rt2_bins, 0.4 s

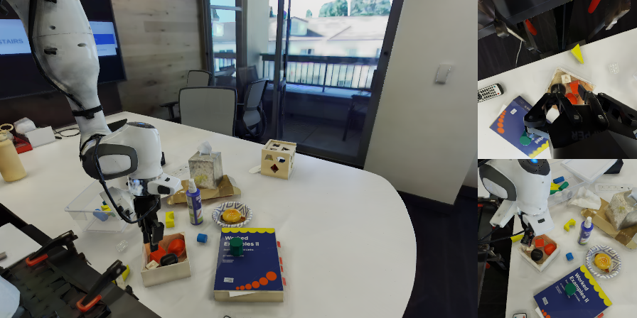R 343 -46 107, -17 -3 -99, 31 95 -8, 44. Camera 9 -546 638, 77 46 -44, 51 -86 -2

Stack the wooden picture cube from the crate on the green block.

0 125 126 103 137 134 138 128
